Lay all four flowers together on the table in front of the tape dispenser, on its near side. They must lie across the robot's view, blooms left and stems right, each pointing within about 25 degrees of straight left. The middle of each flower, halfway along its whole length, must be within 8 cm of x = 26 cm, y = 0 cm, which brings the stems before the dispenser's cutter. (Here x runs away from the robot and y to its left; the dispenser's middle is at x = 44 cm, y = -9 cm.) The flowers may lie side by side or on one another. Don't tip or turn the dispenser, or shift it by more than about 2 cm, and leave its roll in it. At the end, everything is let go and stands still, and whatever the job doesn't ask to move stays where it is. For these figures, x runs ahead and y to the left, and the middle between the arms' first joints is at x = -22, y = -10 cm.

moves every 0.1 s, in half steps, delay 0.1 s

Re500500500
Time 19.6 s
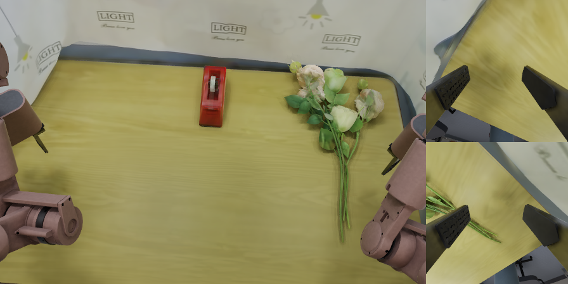C563 R603708328499600500557501418082e573673290 L396708346500600501581500558082e415675301

R498500504500502500500e498498500
R498502506500508500500e498498500
R496502506500512500500e498498500
R497504508500516500500e496498500
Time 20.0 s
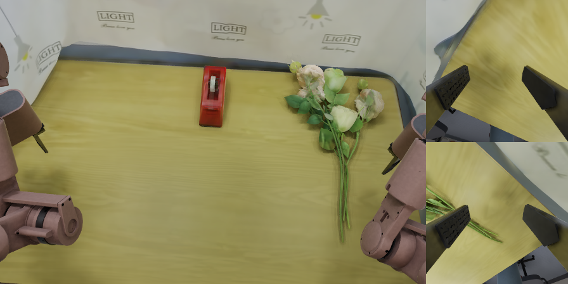C563 R603708328499600500551501414082e573673290 L396708346499600501581500558082e415675301

R495504510500518500500e496498500
R493504511500522500500e496498500
R493504513500524498500e494498500
R493504515500526498500e494496500
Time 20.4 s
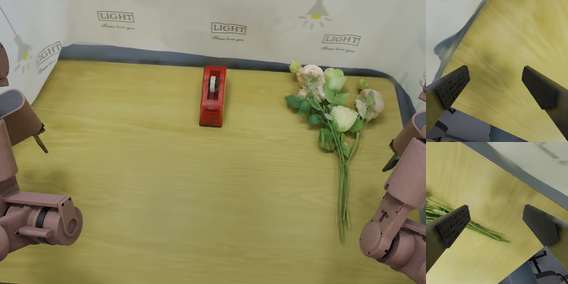C563 R602709330499600500535500407082e572672290 L396708346500600501581500558082e415675301

R491506515500530500500e494496502
R489506515500532500500e492496503
R489508517500534500500e492496503
R489508517500536500500e492494503
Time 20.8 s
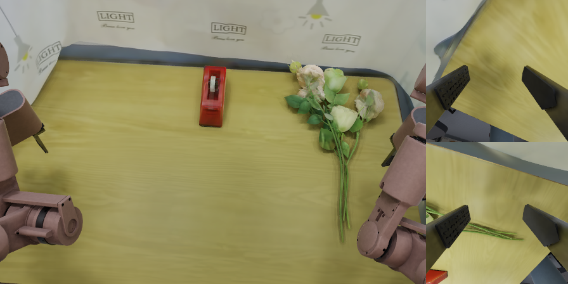C563 R601710332499600499511500401082e571672290 L396708346500600501581500558082e415675301

R487508517500538500500e492494503
R487508517500540500500e492494503
R488508519500540500500e492494503
R486508519500540500500e492494503
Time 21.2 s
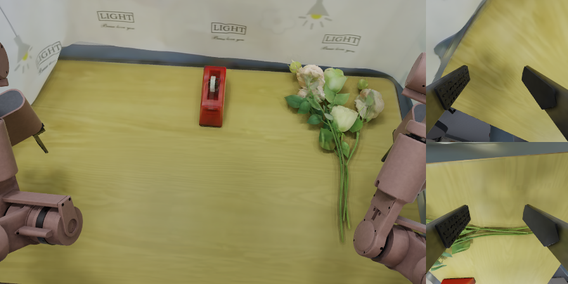C563 R598712336499600499479499402082e569671290 L396708346500600501581500558082e415675301

R484508519500542498500e490494503
R484508519500544498500e490494503
R484510519500544500500e492494503
R483510517500542500500e492494503
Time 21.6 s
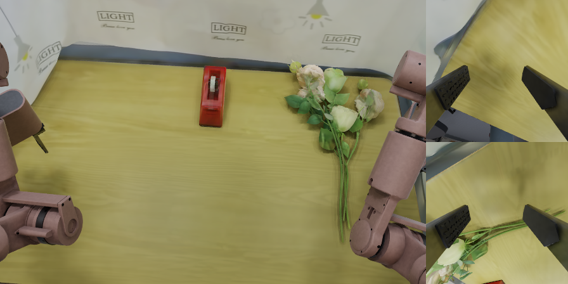C563 R596714339500600499447499415082e568670291 L396708346500600501581500558082e415675301

R483508517500542500500e490494503
R482508520500542500500e490494503
R482510520500542500500e490494501
R481510518500542500500e490494501
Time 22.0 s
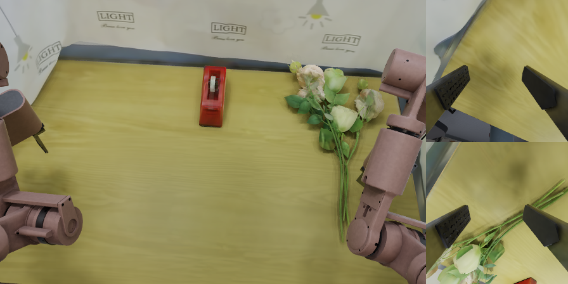C563 R592716342500600499422499438082e566669291 L396708346500600501581500558082e415675301

R481508516500542500500e490496501
R483508515500540498500e492496501
R483508515500538498500e492496501
R481508516502536500500e492496501
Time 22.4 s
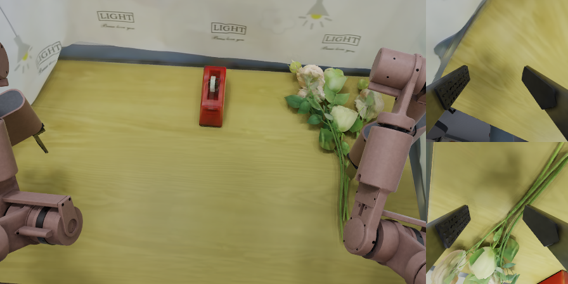C563 R589718345500600499406500466082e564668291 L396708346500600501581500558082e415675301

R483508515502534500500e492496501
R485508513500532500500e492496501
R485506511500530500500e494496500
R485504511500528500500e494496500
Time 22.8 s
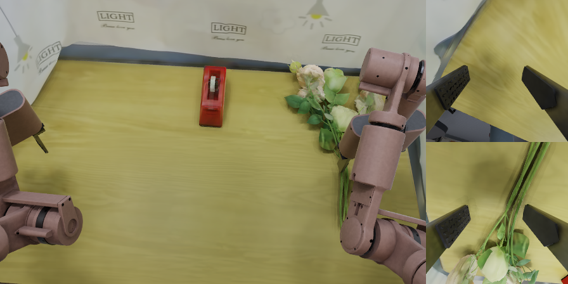C563 R586720347500600499400500491082e563667291 L396708346500600501581500558082e415675301

R487506511500524500500e494496500
R487506509502522500500e494498498
R489504507502520500500e494498498
R491502509500516500500e496496500
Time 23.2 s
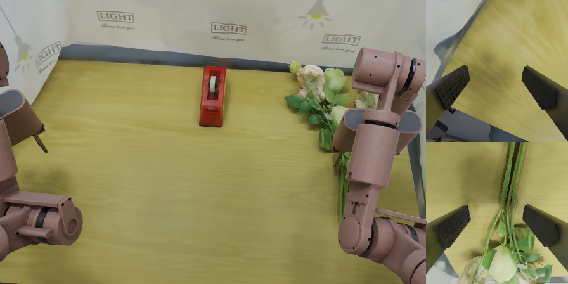C563 R584721349500600500400500509082e562667291 L396708346500600501581500558082e415675301

R493504507500512500500e498496502
R494502504500508500500e498498500
R496500504e498500500
R498500504e498500500
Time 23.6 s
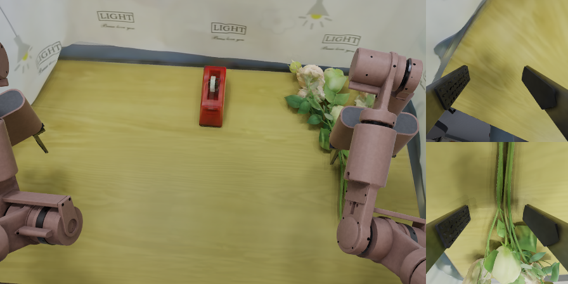C563 R583721350500600499401500516082e562666291 L396708346500600501581500558082e415675301

hold
hold
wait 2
R498502500502500500488
R496502500502500500488
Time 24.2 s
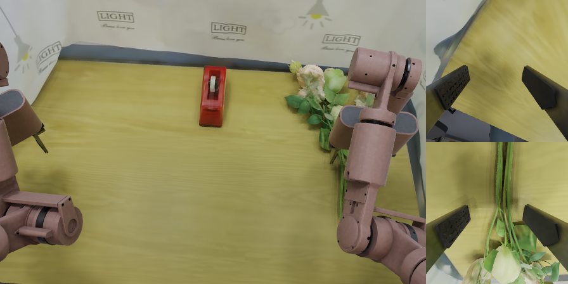C563 R582721350500600499401500516075e561666291 L396708346500600501581500558082e415675301

R496504498500500500494
R496504498e478490500
R496504498e476488500
R492504499
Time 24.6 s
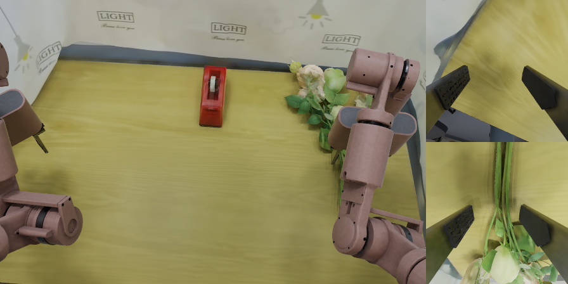C563 R582722350500600500401500516070e559666291 L396708346500600501581500558082e415675301

R496504500
R498504500
R496504498
R496504498500498500500
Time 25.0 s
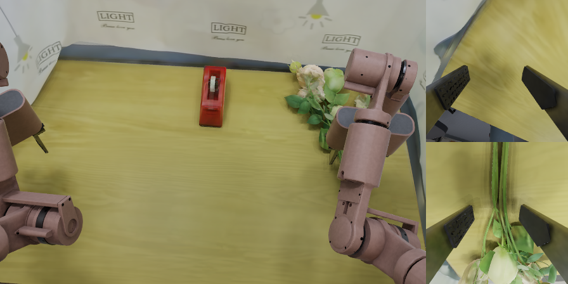C563 R581722350500600500401500515070e558665291 L396708346500600501581500558082e415675301

R496504498
R498504500
R498504500
R496504498e488498497
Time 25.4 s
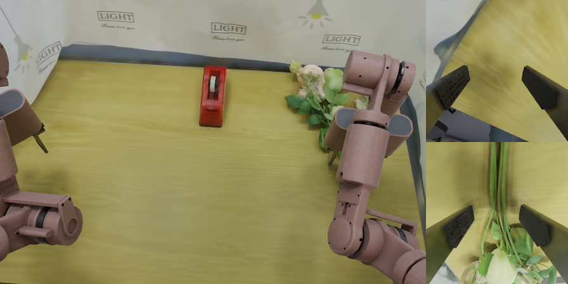C563 R580723350500600500401500515070e557665290 L396708346500600501581500558082e415675301

R496504498e488498497
R496504498
R496504500
R496504500
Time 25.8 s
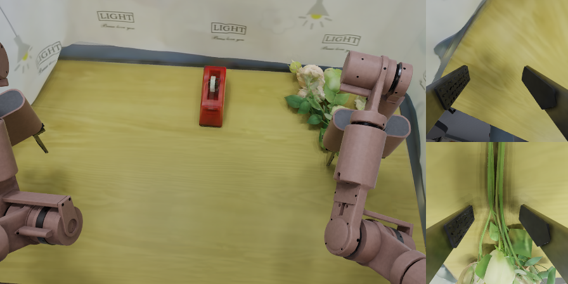C563 R580724350500600500401500514070e556665290 L396708346500600501581500558082e415675301

R496504498500498500500
R498504498
R500504498
R500504500
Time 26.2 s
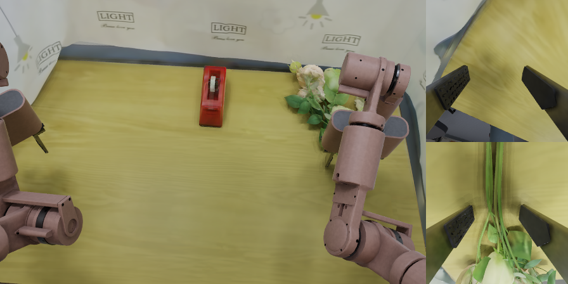C563 R579725350500600500401500514070e556665290 L396708346500600501581500558082e415675301

R500506500
R500506500
R500506500
R500506500
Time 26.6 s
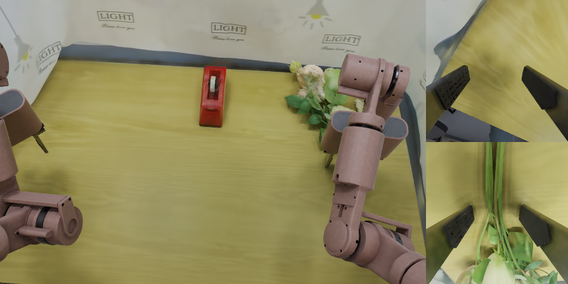C563 R579726350500600500401500514070e556666289 L396708346500600501581500558082e415675301

R500506500
R500506500
R502506500
R500506498
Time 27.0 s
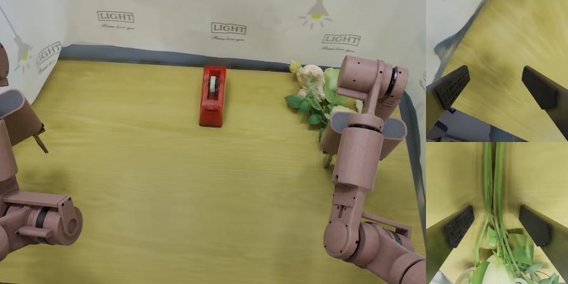C563 R579727350500600500401500514070e556666289 L396708346500600501581500558082e415675301

R500504500
R500500500
hold
hold
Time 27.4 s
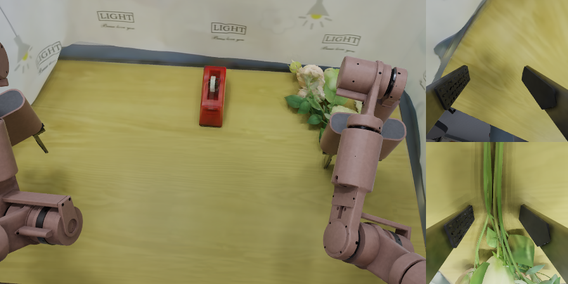C563 R579727350500600500401500514070e556666289 L396708346500600501581500558082e415675301

hold
R500500500500500500460
R500500500500500500460
R500500500500500500460
R500500500500500500466
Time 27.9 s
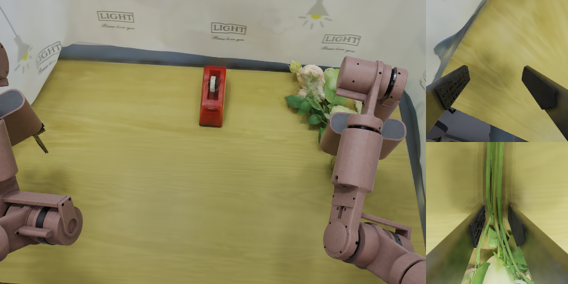C563 R579727350500600500401500514017e556666289 L396708346500600501581500558082e415675301

R500500500500500500483
R500500500500500500490
R500500500500500500491
R500500500500500500491
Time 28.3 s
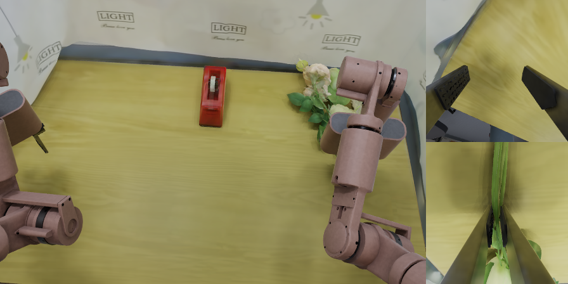C563 R579727350500600500401500513009e556666289 L396708346500600501581500558082e415675301

R500484500
R500468500
R500446502
R500428502
R500452504
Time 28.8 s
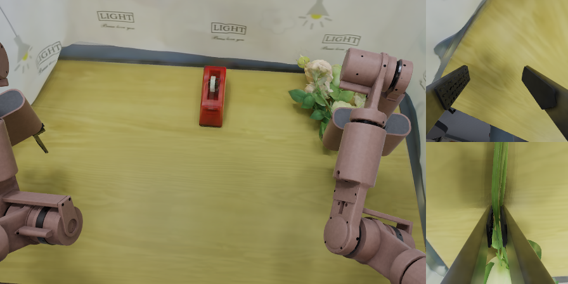C563 R579718349500600499401500514009e556664291 L396708346500600501581500558082e415675301

R500482504
hold
hold
R496494500500490500491
R490488501502480500491
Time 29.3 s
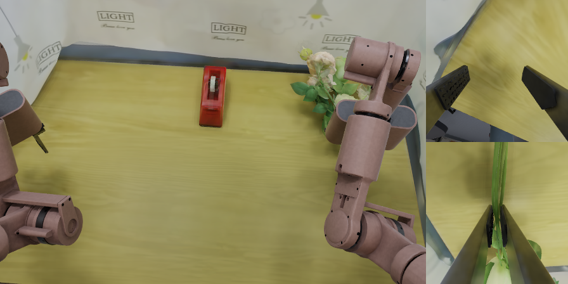C563 R579715350500600500401500511009e555661292 L396708346500600501581500558082e415675301

R484482503502470500491
R480480504502464500491
R480476504502462500491
R480476504502462500491
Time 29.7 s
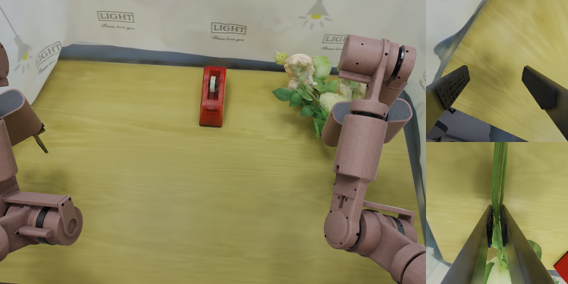C563 R575712350500600500401500485009e555661292 L396708346500600501581500558082e415675301

R478476506504462500491
R480476506504462500491
R480476506502464502491
R480476506502462502491e488482505
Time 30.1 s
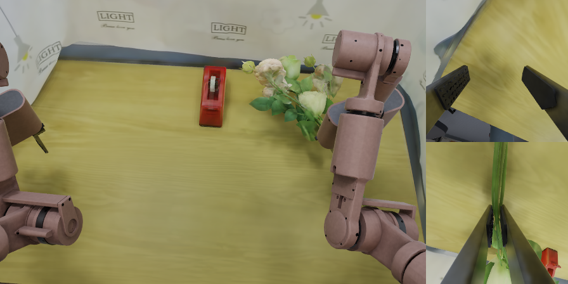C563 R570707351499600502409500458009e555660293 L396708346500600501581500558082e415675301

R480476506502462500491e486482505
R478476504502464502491
R480476506502462502491
R480476506502462502491
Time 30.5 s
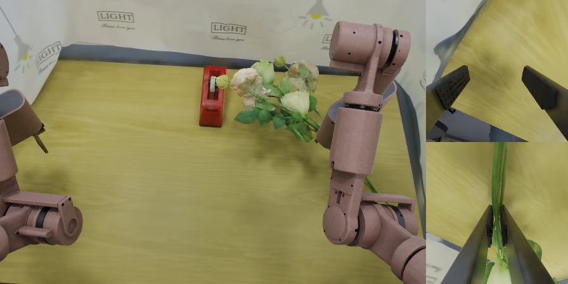C563 R566702352497600503425500434009e554657294 L396708346500600501581500558082e415675301

R482474505502462500491e487476507
R482474505500462500491e483472507
R479474508500462502491
R481474508502462502491
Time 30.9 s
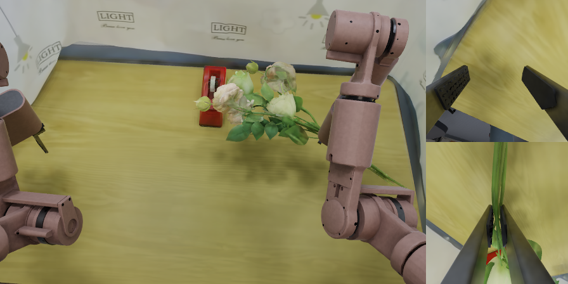C563 R563697353496600503447500415009e553653296 L396708346500600501581500558082e415675301

R483474507502462502491
R483474507500462502491e487470507
R483474507500462502491e481464508
R479472508500464502491
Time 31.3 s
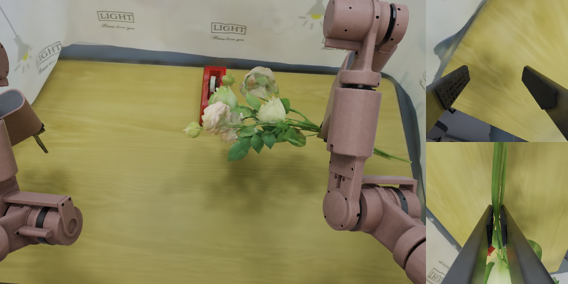C563 R560692354494600501474499403009e552649298 L396708346500600501581500558082e415675301

R488484505500480500491
R498494502
hold
hold
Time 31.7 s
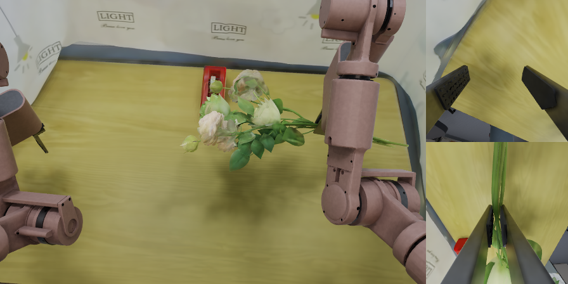C563 R558690355493600501482500402009e551645299 L396708346500600501581500558082e415675301

R498498502e500500500
R499500508e498494502
R497502514500502500491e498488504
R496504522500504500491e500484506
R494504529500504498491e501476510
R491504533500504498491e501470510
